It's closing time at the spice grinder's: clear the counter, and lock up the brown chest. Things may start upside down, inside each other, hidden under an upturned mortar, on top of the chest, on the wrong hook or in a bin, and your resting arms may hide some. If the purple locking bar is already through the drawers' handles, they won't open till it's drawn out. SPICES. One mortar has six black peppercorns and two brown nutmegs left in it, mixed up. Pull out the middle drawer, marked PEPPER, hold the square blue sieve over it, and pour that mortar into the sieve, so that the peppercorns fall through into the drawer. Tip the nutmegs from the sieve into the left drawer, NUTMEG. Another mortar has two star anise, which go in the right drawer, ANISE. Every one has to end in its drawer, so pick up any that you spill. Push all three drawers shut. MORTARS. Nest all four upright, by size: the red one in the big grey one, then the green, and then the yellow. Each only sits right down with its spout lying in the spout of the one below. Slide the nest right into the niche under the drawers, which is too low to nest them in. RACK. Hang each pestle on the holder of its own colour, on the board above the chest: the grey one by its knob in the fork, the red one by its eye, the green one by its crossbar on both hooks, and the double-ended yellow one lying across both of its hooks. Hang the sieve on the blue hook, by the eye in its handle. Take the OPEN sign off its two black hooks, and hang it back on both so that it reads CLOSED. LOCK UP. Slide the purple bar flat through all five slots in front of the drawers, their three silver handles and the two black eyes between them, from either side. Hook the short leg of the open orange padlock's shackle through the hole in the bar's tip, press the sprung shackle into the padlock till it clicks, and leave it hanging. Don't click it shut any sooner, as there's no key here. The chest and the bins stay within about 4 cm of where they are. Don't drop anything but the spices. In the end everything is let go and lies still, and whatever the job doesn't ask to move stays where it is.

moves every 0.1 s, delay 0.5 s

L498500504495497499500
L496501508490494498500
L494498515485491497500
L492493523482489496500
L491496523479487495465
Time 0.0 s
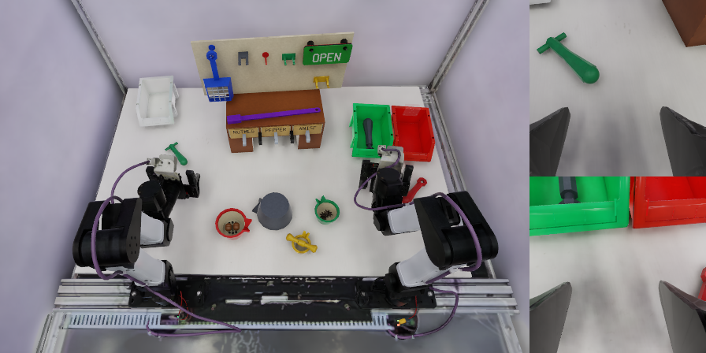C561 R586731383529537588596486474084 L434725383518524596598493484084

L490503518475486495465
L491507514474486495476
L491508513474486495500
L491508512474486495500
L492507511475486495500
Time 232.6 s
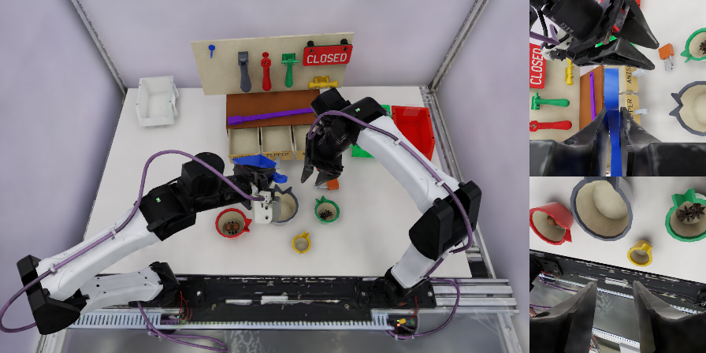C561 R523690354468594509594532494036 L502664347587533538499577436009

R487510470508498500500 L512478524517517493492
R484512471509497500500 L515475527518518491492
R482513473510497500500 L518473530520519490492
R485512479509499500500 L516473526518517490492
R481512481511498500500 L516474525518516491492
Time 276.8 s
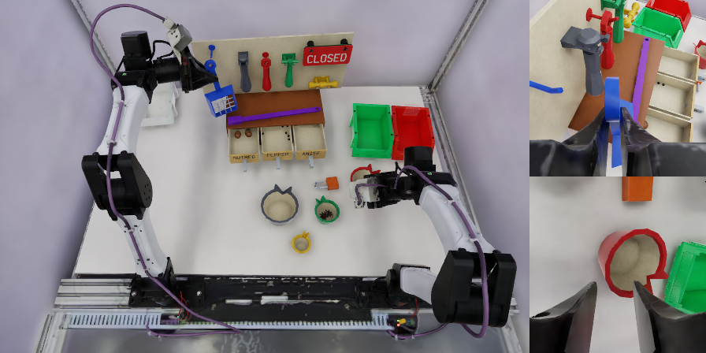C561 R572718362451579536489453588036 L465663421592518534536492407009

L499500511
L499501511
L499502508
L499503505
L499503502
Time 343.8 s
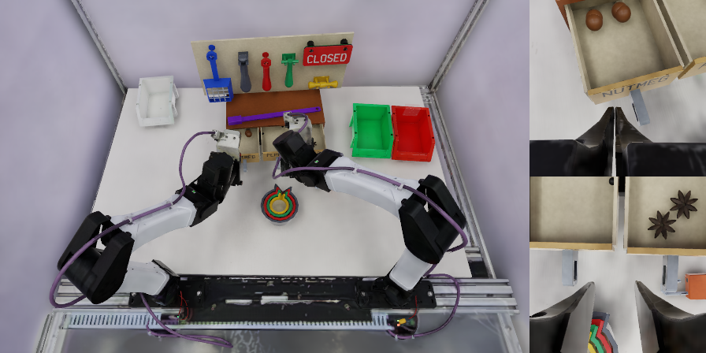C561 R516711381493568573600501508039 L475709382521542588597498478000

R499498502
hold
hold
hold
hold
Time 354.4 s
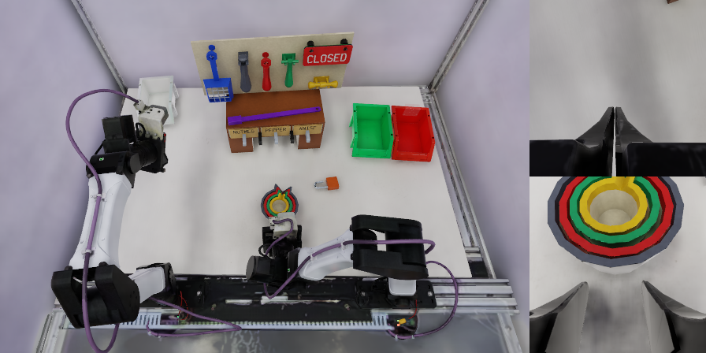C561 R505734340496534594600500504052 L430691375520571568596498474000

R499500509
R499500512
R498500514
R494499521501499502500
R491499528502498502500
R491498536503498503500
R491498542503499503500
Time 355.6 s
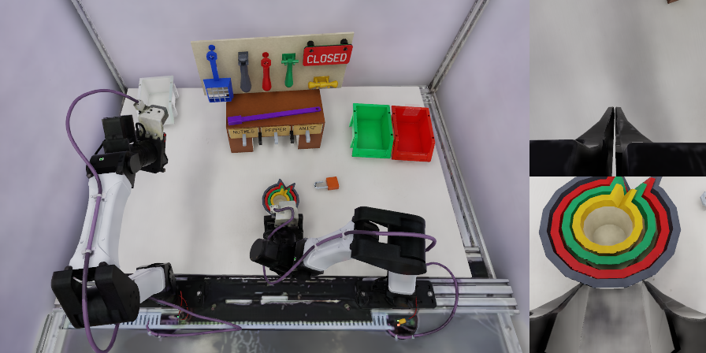C561 R507734349497533594600499503052 L430691375520571568596498474000

R484498543505495504500
R482496533504495504500
R481495531504495505500
R480494529504495505500
R479494530504495506500
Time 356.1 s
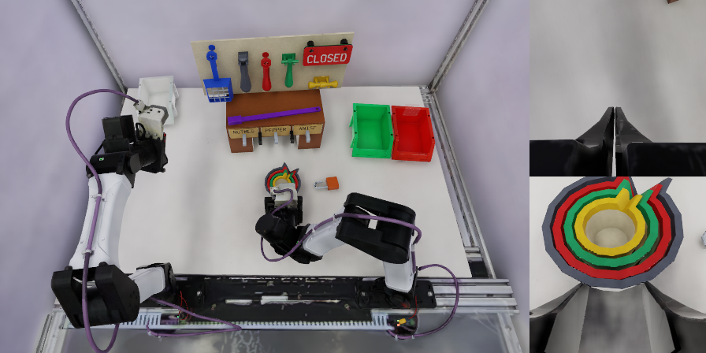C561 R508735364500529596600497501052 L430691375520571568596498474000

R480493525504495506500
R481493522504495506500
R481493520504495506500
R480493521504495506500
R480493522504495507500
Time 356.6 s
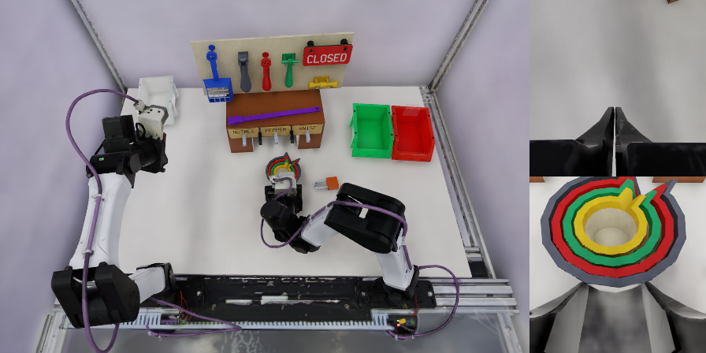C561 R509736373501526596600495500053 L430691375520571568596498474000

R481493521504495507500
R481493520504495507500
R482493520503495507500
R482493517503495507500
R482493515503495507500
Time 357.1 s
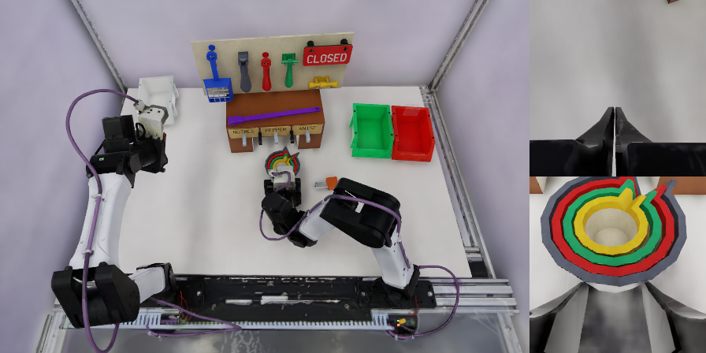C561 R508736378501525597600494501053 L430691375520571568596498474000

R482493512503495506500
R482493511503496506500
R482493511503496506500
R482493511503496506500
R483493509503496506500
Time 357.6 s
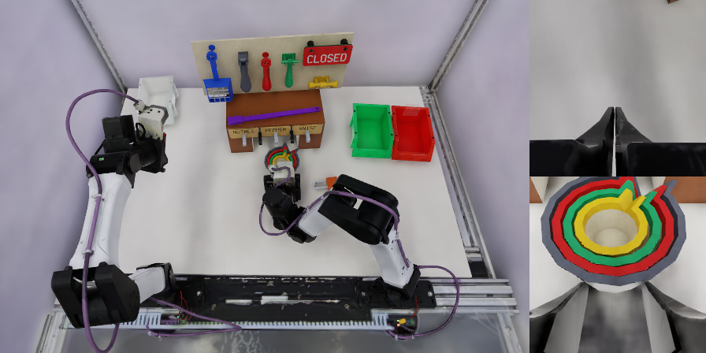C561 R508736382500524597600495501053 L430691375520571568596498474000

R486493505503496506500
R489494502502496505500
R491494501502497504500
R493495500501498503500
R496495500
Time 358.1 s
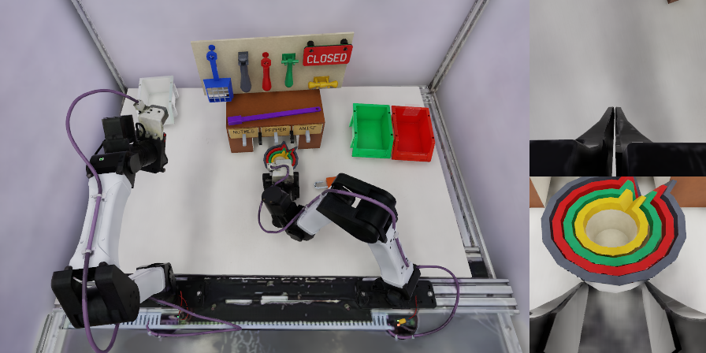C561 R506736384500524597600495501053 L430691375520571568596498474000

R498496500
R500496501
R500497501
R501497501
R501497500
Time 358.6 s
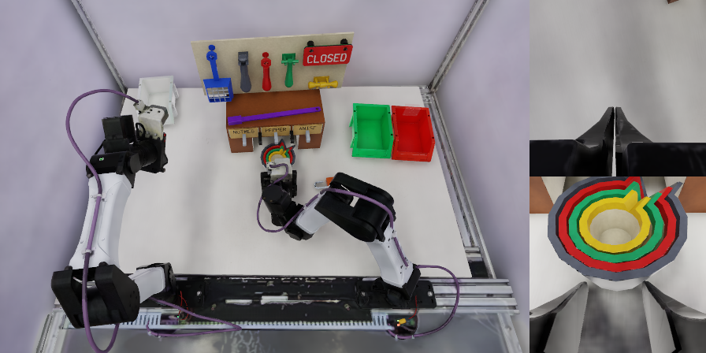C561 R504735385496523597600499504053 L430691375520571568596498474000

R501498500
R501498500
R502498500
R501498500
R501498500
R501498500
R502498500
R502498500
R501498500
R502497507502501500500
R503496514
R502496521503501501500
R500497526504500500500
R498502528503499499500
R499506528503498498500
R499508527502498498500
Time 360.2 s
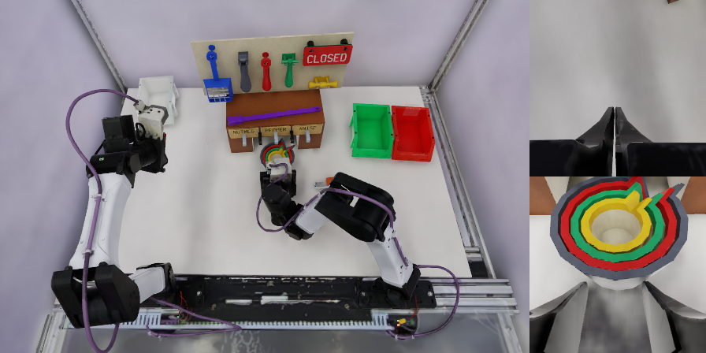C561 R503735385495522597600500505053 L430691375520571568596498474000

R500510527501498497500
R500511525500498497468
R501512522500498497468
R501513520499498496476
R502519518497498495500
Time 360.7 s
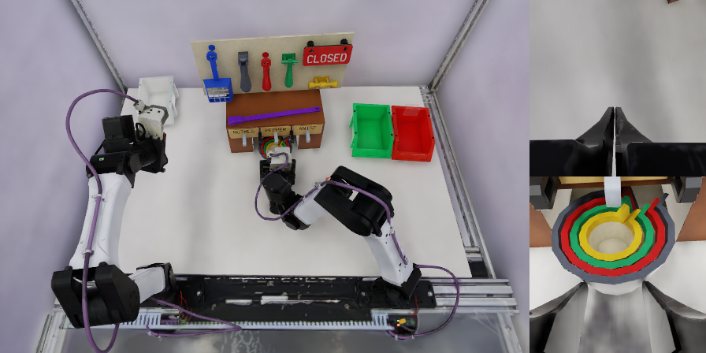C561 R503731395497518598600503503053 L430691375520571568596498474000

R503522517496498494500
R503523518496498493500
R504525512495498493500
R504526510495497492500
R504527508494497492500
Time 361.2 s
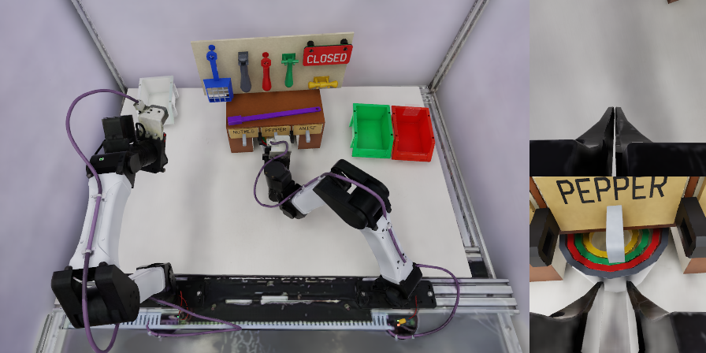C561 R502728404497514599600506503022 L430691375520571568596498474000

R504528509494497492500
R505528508494498492500
R505529507494498492500
R505530506494498492500
R505530507494498492500
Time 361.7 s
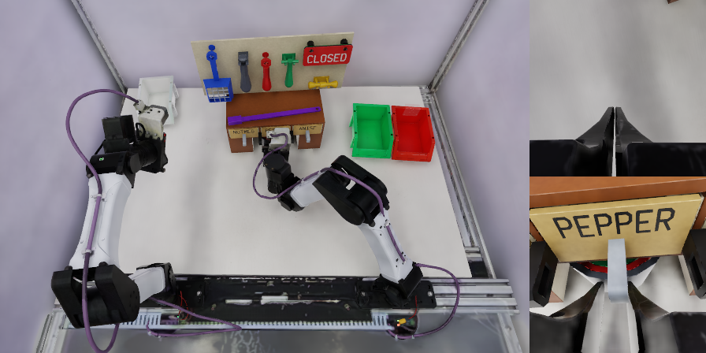C561 R501727410496512599600507503022 L430691375520571568596498474000

R505530508494498492500
R506531505494498491500
R506530505494498492500
R506529504494498492500
R506528504494498493500
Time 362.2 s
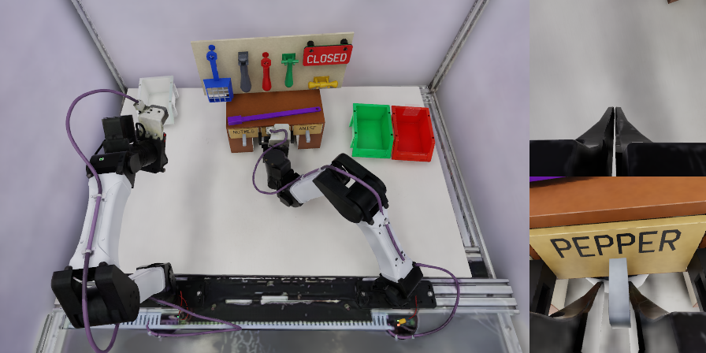C561 R501726413496511599600508503022 L430691375520571568596498474000

R506528504494498493500
R506527504494498494500
R506527504495498494500
R506527504495498494500
R506527504495498494500
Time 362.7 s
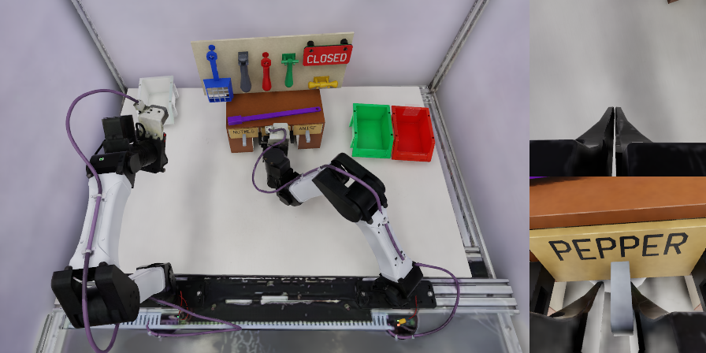C561 R500727414496512599600506503022 L430691375520571568596498474000

R506524503495499494500
R506519502496499495500
R505517501496499495500
R505517501496499495500
R505516501497500496500
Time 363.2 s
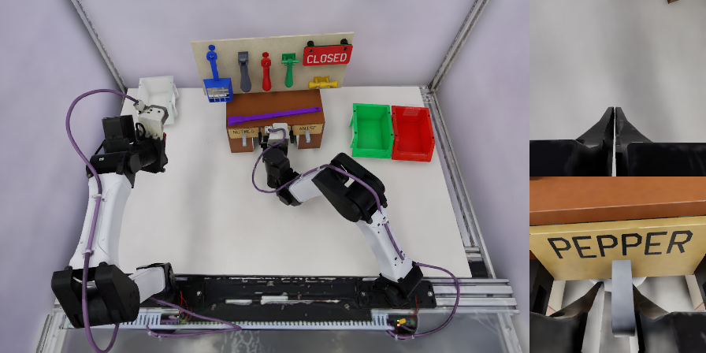C561 R500729414496513599600505504022 L430691375520571568596498474000

R504514500497500497500
R503509499498500498500
R502503498
R502501498
R501501498
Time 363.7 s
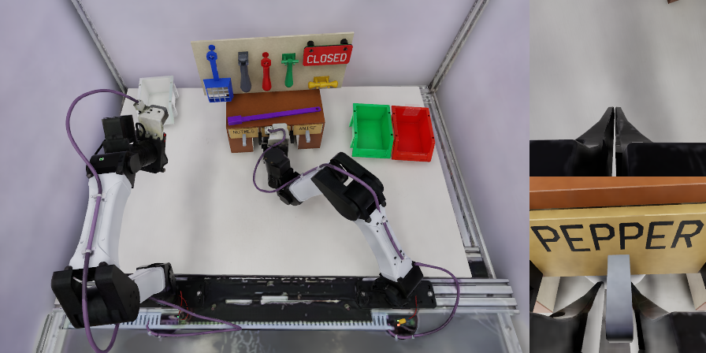C561 R501731415495515599600503505022 L430691375520571568596498474000

R501501498
R501501498
R501501498
R501501498
R501500498
R501500498
R501500498
R501500498
hold
R501497490 L506500505496495497500
R502495481 L511500510492489493500
R502491472 L515499515489483489500
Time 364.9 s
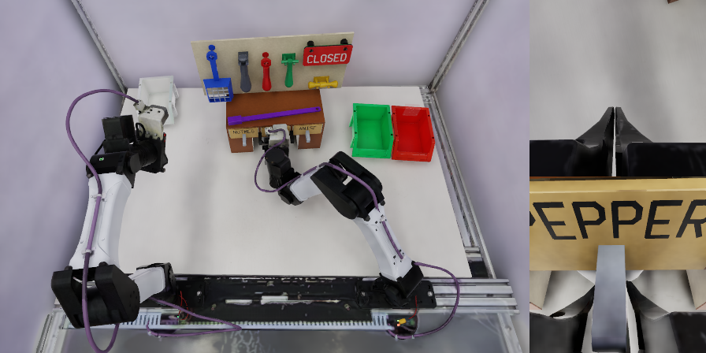C561 R502734415494517598600501505022 L430691375520571568596498474000

R499480468 L518493519489480488500
R495474464503500503500 L518488519490478487540
R492472464503499504500 L518488518489477487540
R490471462507499505500 L519490517488477487540
R491471459510498506500 L519491517487477487514
R492472457513498507500 L520491516487477487510
R492470457514498507500 L520491515487476487500
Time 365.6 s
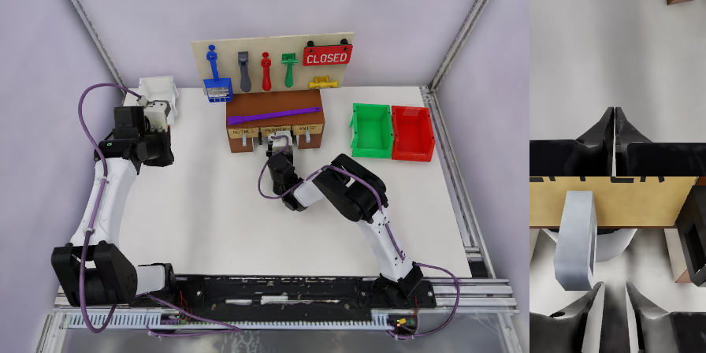C561 R506736409498521598600496503022 L434694379518577561598487488003

R492470472512499507500 L520491514487476487500
R492470486510499507500 L521491514486476487500
R494474496508499507500 L521492514486477487500
R495480497505499506500 L521492514486477487500
R495484497504498505500 L521493512485477487500
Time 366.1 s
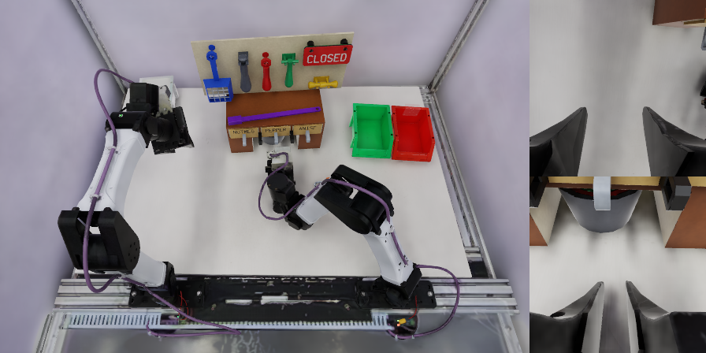C561 R506732393497516599600495504022 L440692387515584553595473516051

R494487496503498504500 L522492511485478486500
R494488496502498503500 L523493510485478486500
R494492497502498502500 L524494509485478486500
R496497497 L526494508484479485500
R498502499 L527494508484479485500
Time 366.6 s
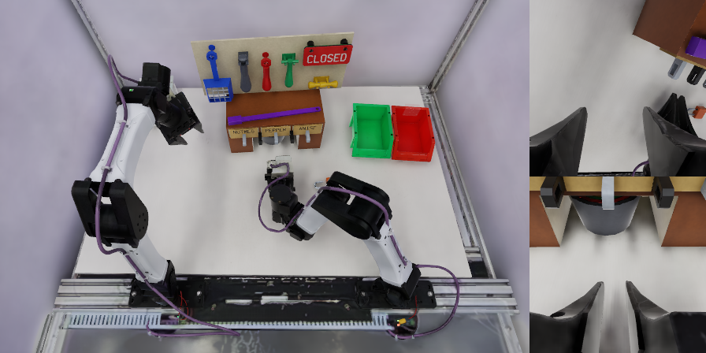C561 R505727389497508600600498503022 L447691395515589543582464545051

R499504499 L526494507484479484500
R499504500 L526495506483479484500
R499504500 L526495505483479484500
R499504500 L526496505483479485500
R499504500 L526497503482479485500
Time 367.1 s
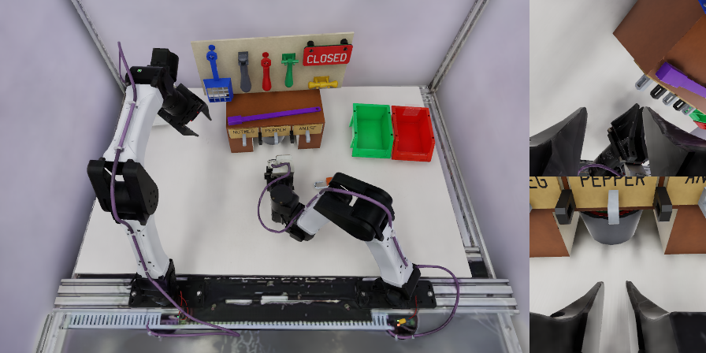C561 R504723388496505600600501504022 L452690403518593533561463570051

R499504500 L526498502482479485500
R500504500 L526498502482479484500
R500504500 L525500500482479484500
R500504500 L524499500483480485500
R500503500 L523499500484482485500
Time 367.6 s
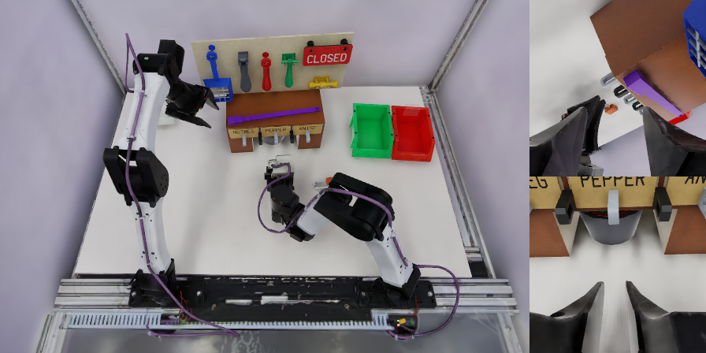C561 R504723388496504600600501504022 L458691410526593525535467588051

R500503500 L521498500486484487500
R500503500 L520499499487486488500
R500503500 L518499498488488489500
R500503500 L517498498490489490500
R500502500 L517499498491490490500
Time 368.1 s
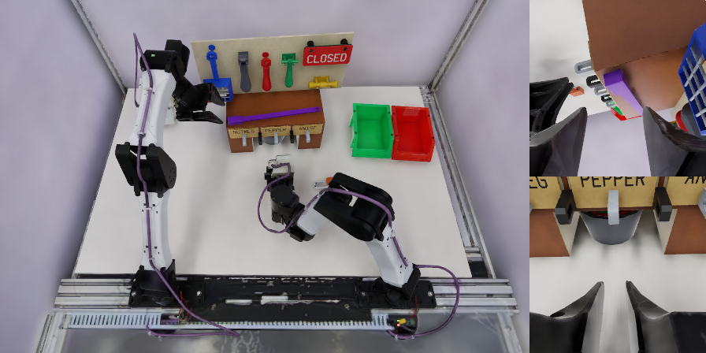C561 R504723388496504600600501504022 L463693413534592517509478597051

L516501499491491491500
L515500498493494492500
L514496498497496494500
L513500496498499495500
L513502495498500496500
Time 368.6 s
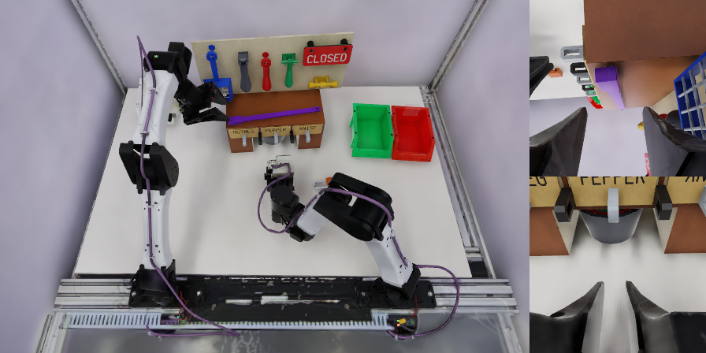C561 R504724388496505600600501504022 L467694416542590513488491599051

L513495495501500496500
L512486496503500496500
L511483494503501497500
L510479495503501497500
L510479494502501497500
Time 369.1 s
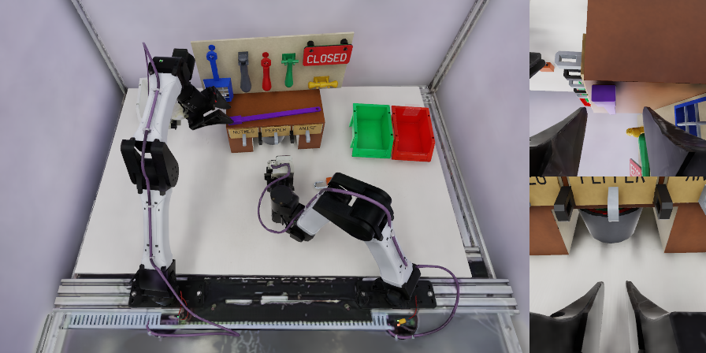C561 R504724388496505600600501504022 L469700417545589509481500598051

L509479493502501497500
L509479493502501497500
L508480494502501497500
L506483495
L503490497
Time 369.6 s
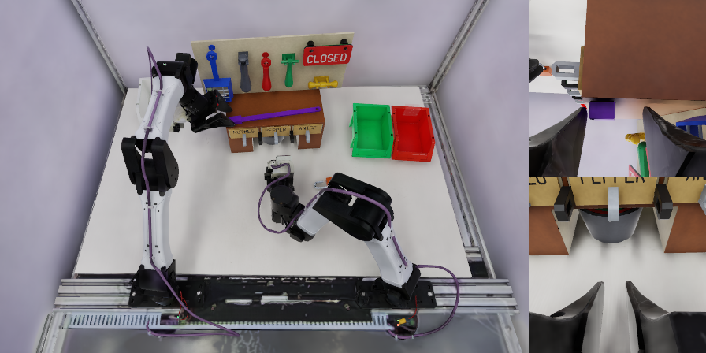C561 R504724388496505600600501504022 L469703417545589509480500598051

L500498499
L499503499
L499503500
L499503500
L499503500
L499503501
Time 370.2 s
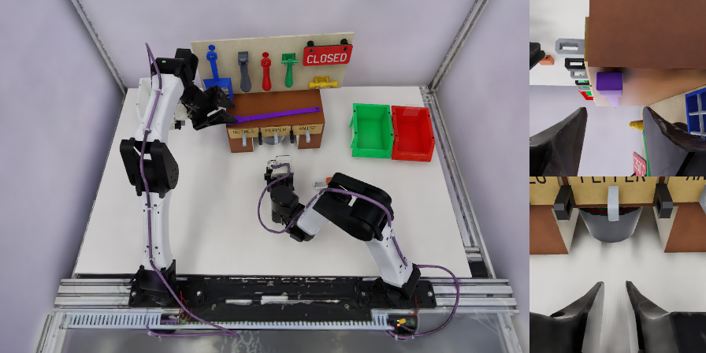C561 R504724388496505600600500504022 L472697416548587511481498598051

L499503501
L499503501
L499503501
L499503501
L502507500
L504510499
L504511499
L504509500
L505504502
L505504501
L505505501
L504505501
L504502501
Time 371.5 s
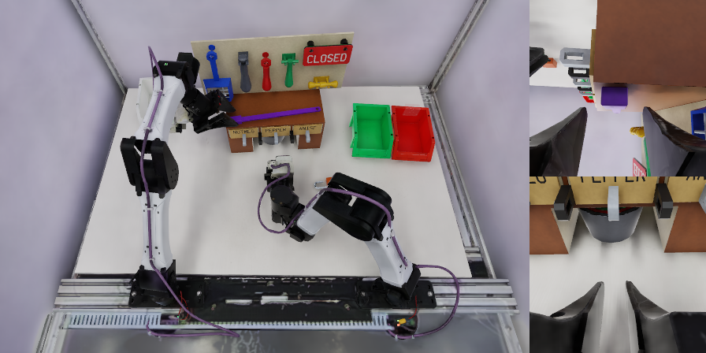C561 R504724388496505600600500504022 L472701415548588508481502598051

L503500501
L502497500
L502496500
L502496499
L502496499
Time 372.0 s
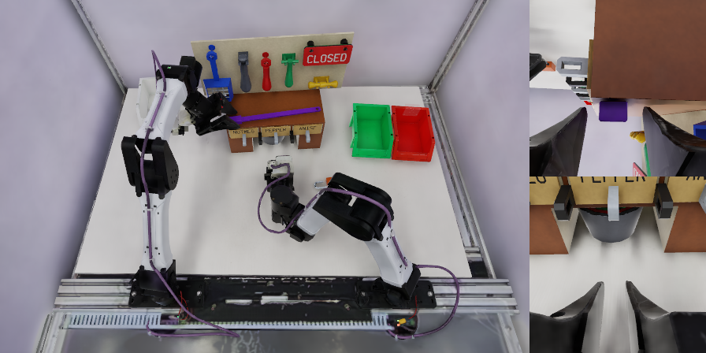C561 R504724388496505600600500504022 L473704415548588508481501598051

L502497499
hold
hold
L499503500
L499503500
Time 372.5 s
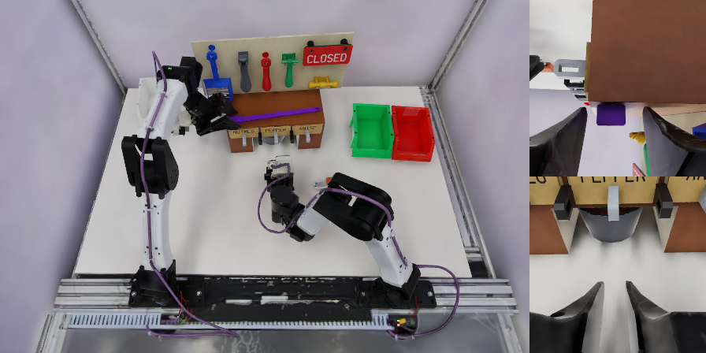C561 R504724388496505600600500504022 L473704416548587509481501598051

L499503500
L499502500
hold
hold
hold
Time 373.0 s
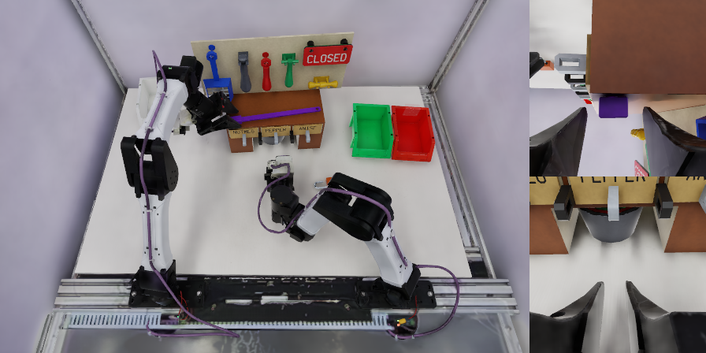C561 R504724388496505600600500504022 L474703415548587510481499598051

L499501500500500500460
L499501500500500500460
L499500500500500500469
L499500500500500500488
L499500500500500500488
L499500500500500500488
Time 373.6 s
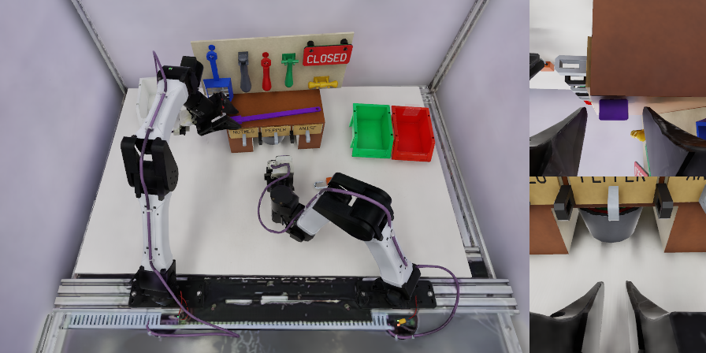C561 R504724388496505600600500504022 L474703415548587510481499598046

L499494500
L499488500
L499484500
L500481501
L500484501
L500489500
L496492494497501499490
